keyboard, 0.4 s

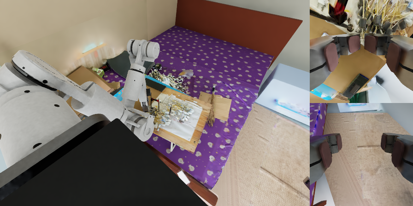R 817 823 140, 53 68 51, 69 0 -73, 101. L -53 782 607, 10 99 0, 4 0 -100, 11. Base. Head 45 50. Camera 819, 0 76 65, 100 0 0

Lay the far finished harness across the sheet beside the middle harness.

L> a1 r4 s1
